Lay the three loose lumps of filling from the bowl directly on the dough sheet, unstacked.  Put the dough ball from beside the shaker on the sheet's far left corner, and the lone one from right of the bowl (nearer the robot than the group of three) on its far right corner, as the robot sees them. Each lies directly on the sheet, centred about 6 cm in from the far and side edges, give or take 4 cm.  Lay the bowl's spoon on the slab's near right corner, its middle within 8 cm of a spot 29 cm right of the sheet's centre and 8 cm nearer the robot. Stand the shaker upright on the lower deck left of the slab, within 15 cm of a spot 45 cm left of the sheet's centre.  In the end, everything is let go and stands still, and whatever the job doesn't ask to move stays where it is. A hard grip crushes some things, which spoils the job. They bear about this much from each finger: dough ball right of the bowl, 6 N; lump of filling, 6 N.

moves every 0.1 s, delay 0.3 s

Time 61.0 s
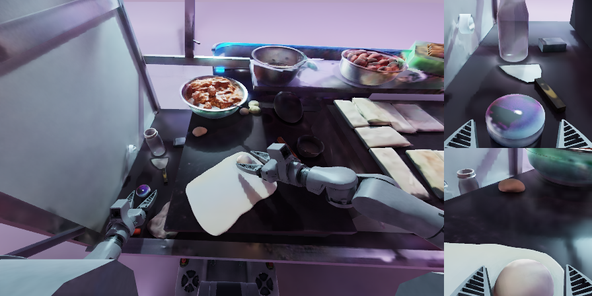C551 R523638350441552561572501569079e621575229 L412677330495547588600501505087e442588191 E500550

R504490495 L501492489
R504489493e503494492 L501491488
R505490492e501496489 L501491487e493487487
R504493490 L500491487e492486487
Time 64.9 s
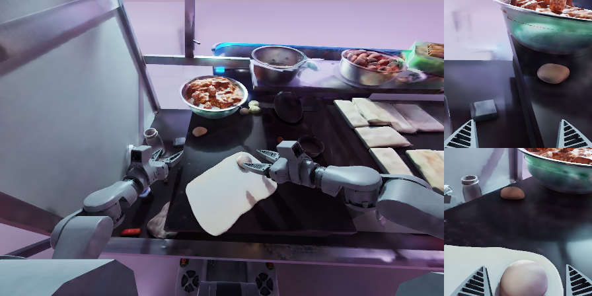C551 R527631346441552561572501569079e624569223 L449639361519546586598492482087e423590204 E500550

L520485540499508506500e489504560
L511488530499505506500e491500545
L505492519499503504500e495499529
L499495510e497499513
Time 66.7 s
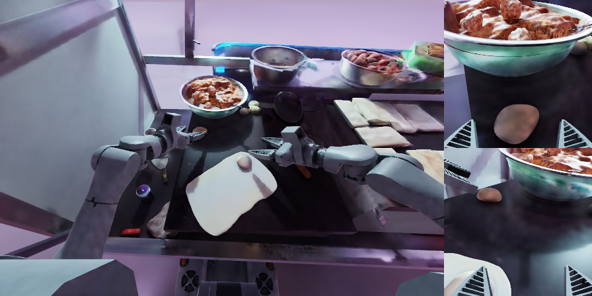C551 R537631367441553561569493572079e616581236 L468633386531553579593500464087e416597241 E500550

R495474554498496501500e469509562
R487469549498495502500e469502563
R482465543497495502500e469495560
R478464536497495502500e471489556
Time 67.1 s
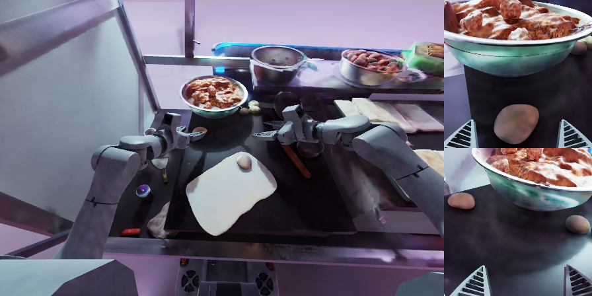C551 R540626387439555557565493576079e606587256 L468633386531553579593500464087e416597241 E500550

R477464529497495502500e474486549
R479468521497495502500e478485540
R482474515498496501500e484487530
R488484509e490491518
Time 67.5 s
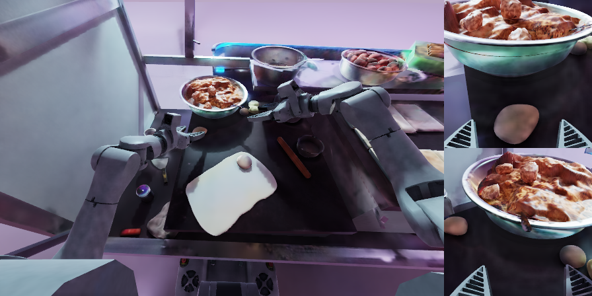C551 R533615401434556549559499581079e596586277 L468633386531553579593500464087e416597241 E500550

R495493504e496496507
hold
hold
hold
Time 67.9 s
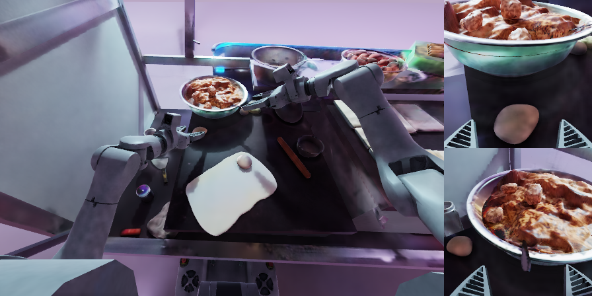C551 R528608404431556546556501583079e591582286 L468633386531553579593500464087e416597241 E500550

hold
hold
hold
hold
hold
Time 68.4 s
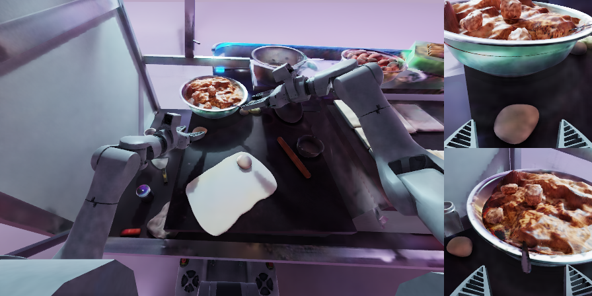C551 R528608404431557546556501583079e591582286 L468633386531553579593500464087e417597242 E500550

R498503502500500500495 L502503505
R495506505500500500495 L503506510
R493507506500500500494 L504505514
R493506507501500501494 L504503516
R493505507501500501494 L504503516
R493507506500500500494 L503503516
R495503504500500500494 L502500511
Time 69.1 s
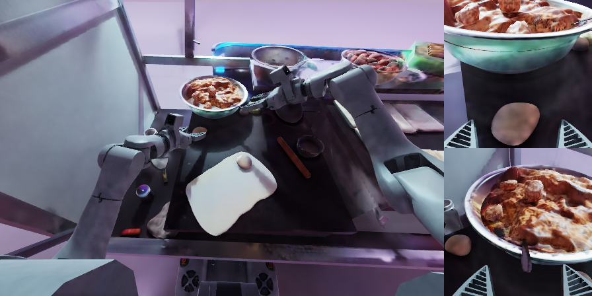C551 R526611406431557545556502583071e589582287 L469637388531554578593500463087e417597244 E500550

R494503506501500500494 L502500510
R492506508501500500494 L503503510
R490508508501500500494 L504505512
R490507508501500500494 L504504512
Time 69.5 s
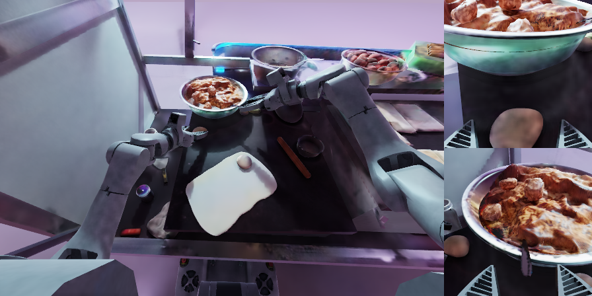C551 R524613408431557545556502583060e587582288 L471639393531554578593500463087e418597248 E500550

R491505507501500500494 L503502511
R493503506501500500494 L502500508
R495502505501500501494 L501500505
R495502504501500501494 L501500503
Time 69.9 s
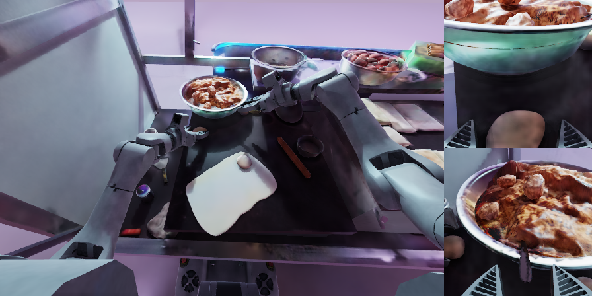C551 R521617410432557545556502583049e584582289 L472642396531554578593500463087e419597251 E500550

R496501503500500500494 L500501503
R497500502500500500494 L500499502501499500495
R499499502501500500494 L500499502501499500495
R500500501500500500494 L501499501501500500494
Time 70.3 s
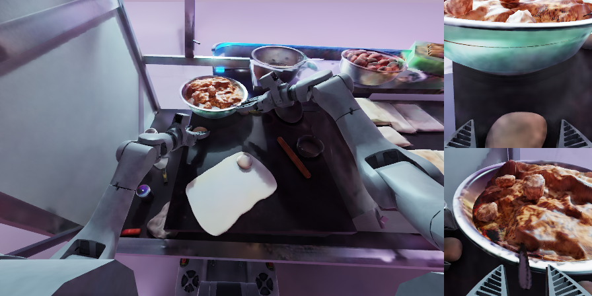C551 R519618411431557545556502583039e583582290 L472643397531554578593500463087e420597251 E500550

R500499501500500500494 L502499500501500500494
R499499501500500500494 L501499501500500500494
R499500500500500500494 L500499501500500500494
R500500500500500500494 L500499501500500500494
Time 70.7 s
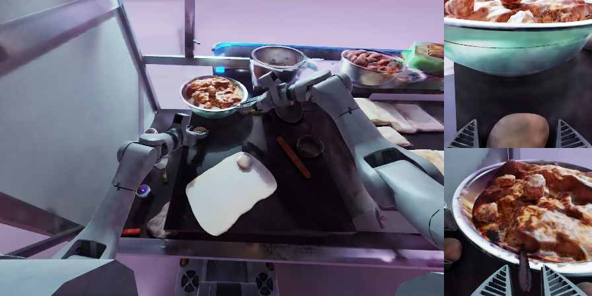C551 R519618412431557546556502583029e582582290 L472643398530553579593501464078e420598251 E500550

R500500500500500500494 L500499500500500500494
R500500500500500500494 L500499500500500500494
R500500500500500500494 L500499500500500500494
R500500500500500500494 L500499500500500500494
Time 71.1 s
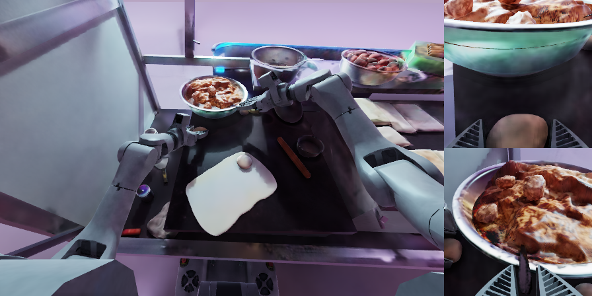C551 R519618412431557545556502583020e582582290 L473643398530553579593501464069e420598251 E500550

R500500500500500500495 L500499500500500500494
R500500500500500500495 L500500500500500500494
R500500500500500500507 L500500500500500500494
L500500500500500500494
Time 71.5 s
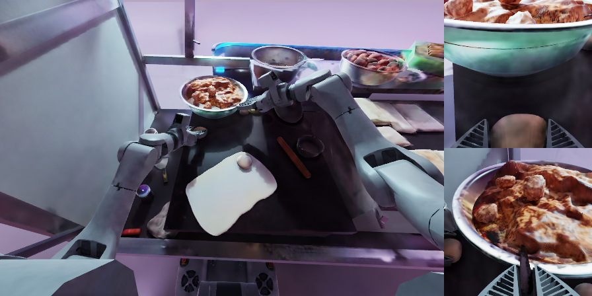C551 R519618412431557545556502583015e582582290 L473643398530554579593501464059e420598251 E500550

L500500500500500500494
L500500500500500500494
L500500500500500500495
L500500500500500500495
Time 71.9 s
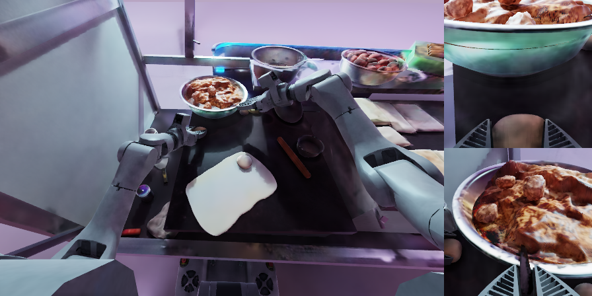C551 R519618412431557545556502583015e582582290 L473643398530554579593501464054e420598251 E500550

R503496499 L500499500500500500507
R505492497 L500498500
R507489496 L500497500
R507488496 L500496501
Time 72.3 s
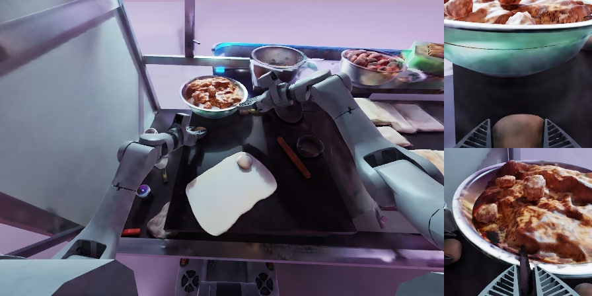C551 R519618412431557545556502583015e583582290 L473643398530554579593501464053e420598251 E500550

R507488495 L500496501
R507486494 L499496501
R507486495 L499496501
R505490496 L499497501
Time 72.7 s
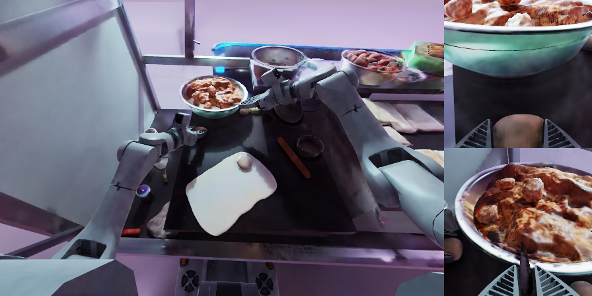C551 R521614410432557546556501583015e585582290 L473642397530554579593501464053e420597252 E500550

R504491497 L499495500
R505490496 L499494499
R505489496 L498493498
R504490496 L498495498
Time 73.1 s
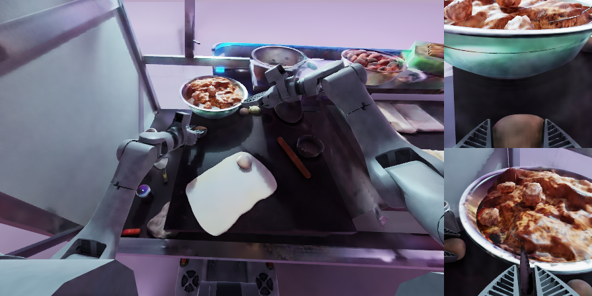C551 R524611409432557546556501583015e587581289 L473641397530554579593501464053e420597252 E500550

R504490497 L498496498
R504491497 L498496498
R503491497 L498496499
R502491498 L499497499
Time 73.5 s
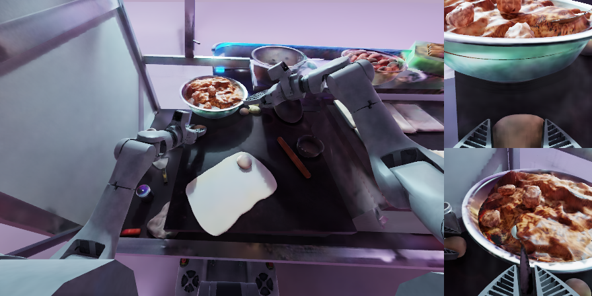C551 R526608407432557546556501583015e589581289 L473639397530554579593501464053e420597251 E500550

R502492498e508496499 L499497499
R502493498e509496499 L499497499
R504494499 L499497498
R502495499 L499498498
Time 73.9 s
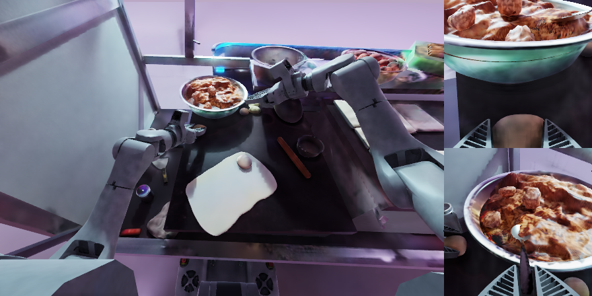C551 R527605406431557545556502583015e590580289 L472638397530554579593501464053e420597251 E500550

R500495498 L499498499
R500494498 L499498499
R500494498 L499498499
R500494499 L499498499
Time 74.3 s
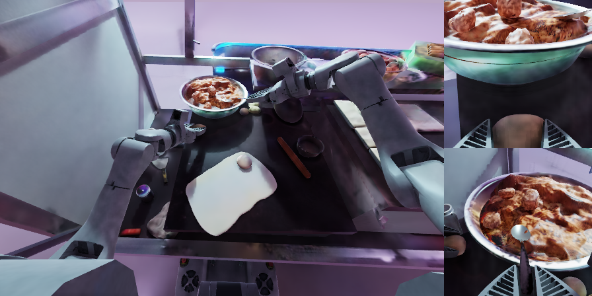C551 R528604406432557546556501583015e592579289 L472637396530554579593501464053e420597251 E500550

R501494499
R501493499
R501493499 L499499499
R500494499 L499498499
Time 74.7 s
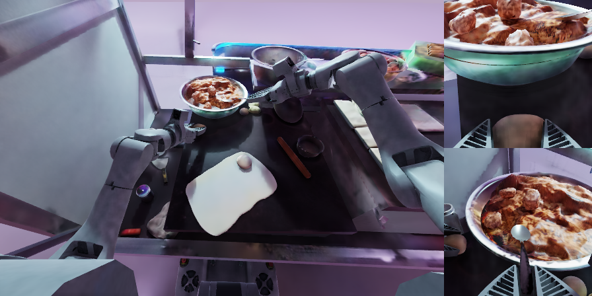C551 R528604406432558545556501583015e593579289 L472636396530554579593501464053e419597251 E500550

R501494499 L499498499
R501493499
R501493499
R500494499 L500499499
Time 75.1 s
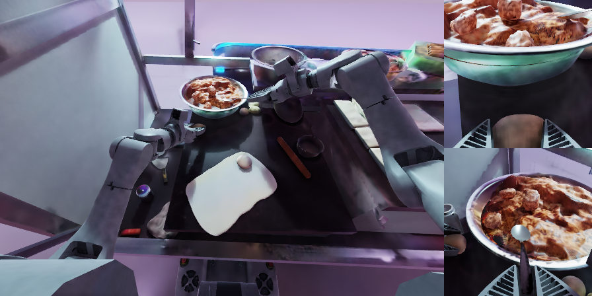C551 R529603405432557545556501583015e593579289 L472636396530553579593501464053e419597251 E500550

R500494499 L500498499
R500494499
R500495499e505497499
R499496500
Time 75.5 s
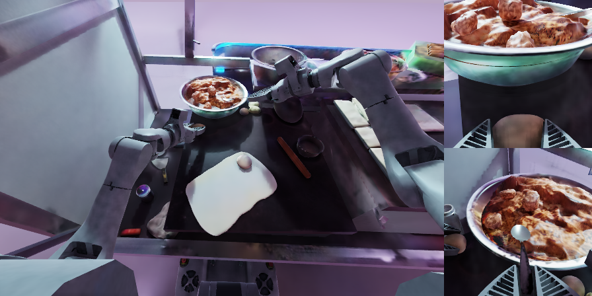C551 R529602405432557545556501583015e594578289 L472635395530553579593501464053e419597251 E500550

R500497501
R499498500
hold
hold
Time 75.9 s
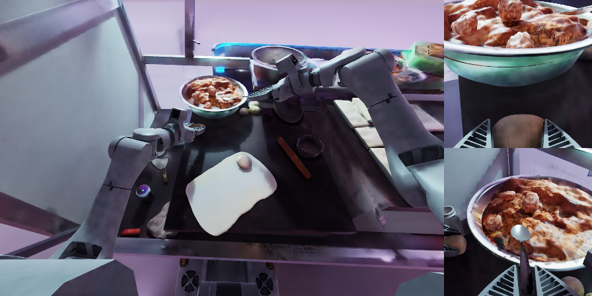C551 R530601405432557546556502583015e595578289 L472635395530553579593501464053e419597251 E500550

hold
hold
hold
hold
L501500497501501499500e500501495
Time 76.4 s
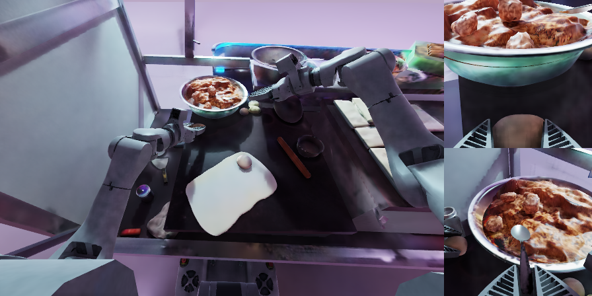C551 R529601405431557545556502583015e595578289 L472635395530553579593501464053e419597250 E500550

L506500487501503497500e502503483
L511498473503505495500e504504467
L515497458504508494500e506504451
L516499442504511494500e507500438
L515500428504513496500e508494429
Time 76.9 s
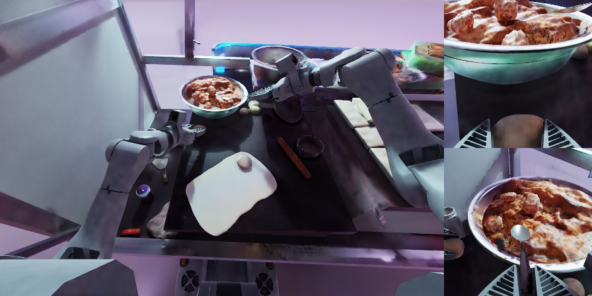C551 R529601405431557545556502583015e595578289 L474634390535551578592498460053e420597243 E500550

L514502416503515499500e509487424
L512504408501516502500e510479424
L510507404499516504500e510473429
L509509406498516506500e510469436
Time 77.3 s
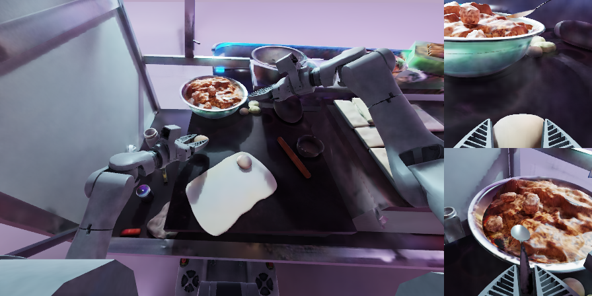C551 R529601405431557545556502583015e595578289 L478633364552544573583496444053e421595219 E500550

L507510414496515506500e509469447
L505509431496512505500e507474462
L502506457497508504500e504483477
L501503482499503502500e502493491
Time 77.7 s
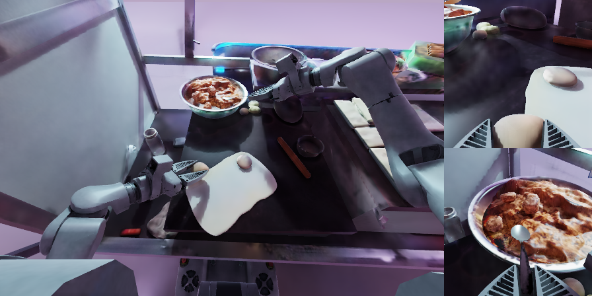C551 R529601405431557545556502583015e595578289 L480635328564550559568500427053e424586196 E500550

L500500497
hold
hold
hold
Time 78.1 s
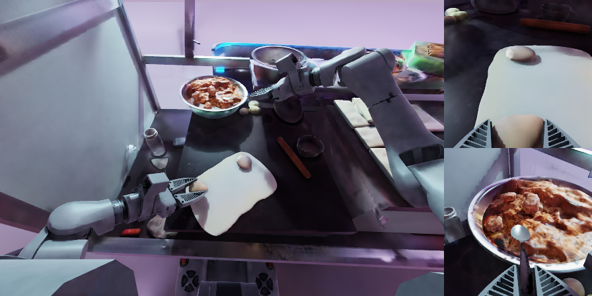C551 R529601405431557545556502583015e595578289 L481637317566554553563500422053e425580188 E500550

R497500498e499502498
R490501492501498503500e497507494
R481501484501497506500e494515488
R474501475501496508500e490521481
R469500467501495510500e486527475
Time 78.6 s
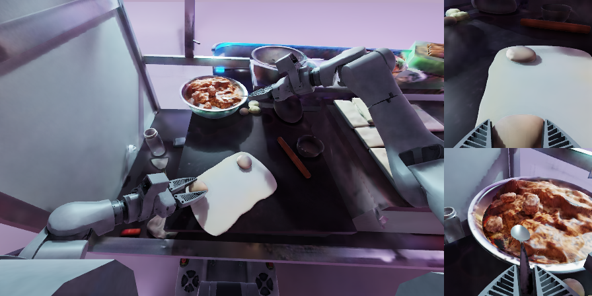C551 R528601404431556545556501583015e594579287 L480637317566553553563500422053e425580188 E500550

R470500462502496512500e483531467
R476500459503497514500e482534458
R484500455503499514500e480534450
R495500453502502514500e478532443
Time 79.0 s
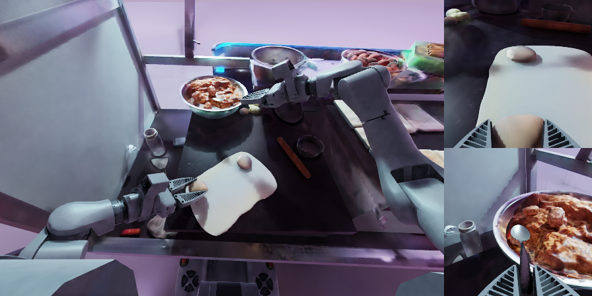C551 R517598394421544543551506586015e589588278 L480637317565553554563501422053e425580188 E500550

R506501452502504513500e477528436
R520505452502507511500e477523430
R532509450501510509500e477516424
R541515448500512506500e477509420
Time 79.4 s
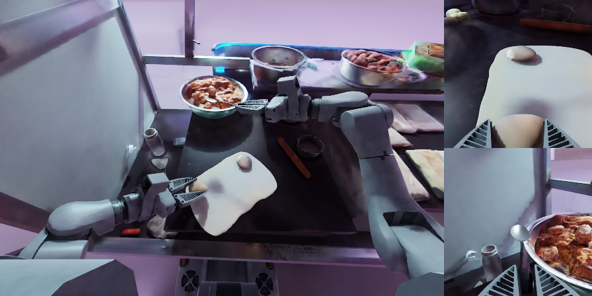C551 R515595377415525547550510586015e581599258 L480637317565553554563501422053e425580188 E500550

R548520445499513502500e477501420
R553522442498514498500e478492421
R554524440496514495500e479485423
R553525438495513492500e480478428
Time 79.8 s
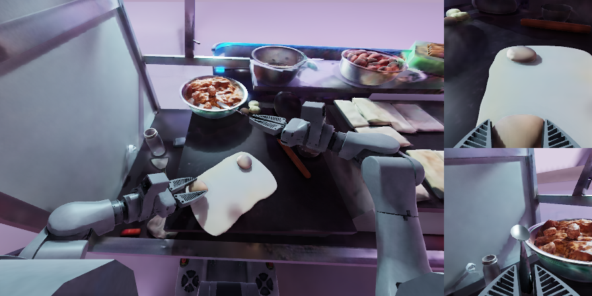C551 R528597361421517559561513579015e573603233 L480637317565553554563501422053e425580188 E500550

R549524438494511490500e481473434
R543522439493509489500e483470441
R537519444492508488500e485469449
R531516450492506489500e486470458
